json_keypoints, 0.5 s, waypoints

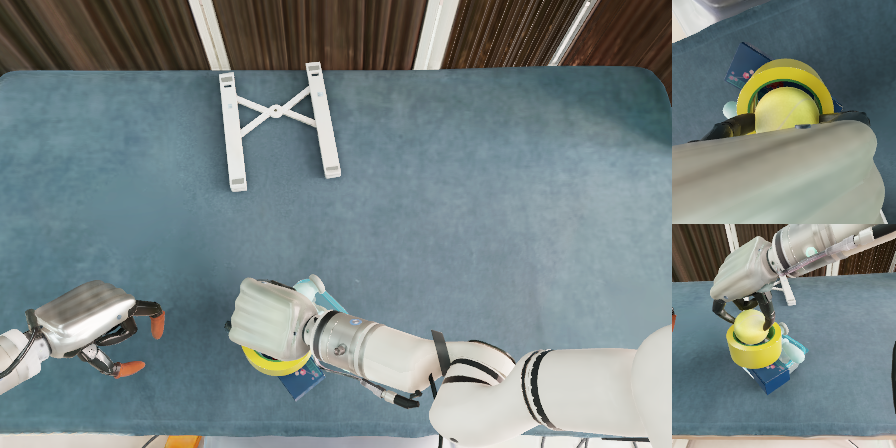R 366 39 171, -1 1 -100, 36 93 0, 56, tips 4 98 121, -3 143 140, -16 90 98, -25 93 73, -49 92 72. L 347 214 162, -29 -47 -83, 93 -35 -13, 35, tips -25 88 122, -16 120 153, 4 76 101, 21 83 94, 39 86 86. Camera 224 -33 866, 40 -2 -92, -3 -100 1
{"right": {"points": [367.3, 38.3, 291.2, 352.3, 3.5, 171.1, 380.1, 74.5, 171.3], "thumb": [4.2, 97.8, 120.9], "index": [-2.8, 143.2, 139.7], "middle": [-15.8, 89.9, 98.2], "ring": [-24.7, 93.4, 72.8], "little": [-48.5, 91.8, 72.1]}, "left": {"points": [382.7, 270.1, 262.3, 372.8, 204.3, 158.8, 322.2, 223.7, 165.7], "thumb": [-25.4, 88.3, 121.6], "index": [-16.1, 119.7, 152.8], "middle": [4.0, 76.2, 100.5], "ring": [21.1, 83.2, 94.4], "little": [38.7, 86.1, 86.1]}}

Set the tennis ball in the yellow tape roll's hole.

{"right": {"points": [368.3, 37.6, 278.9, 362.4, 22.4, 158.9, 374.2, 53.0, 158.9], "thumb": [4.1, 97.5, 121.3]}, "left": {"points": [382.7, 269.9, 262.2, 375.5, 203.0, 158.4, 319.5, 224.4, 166.1], "thumb": [-25.3, 88.5, 121.3], "index": [-16.1, 119.5, 152.8]}}
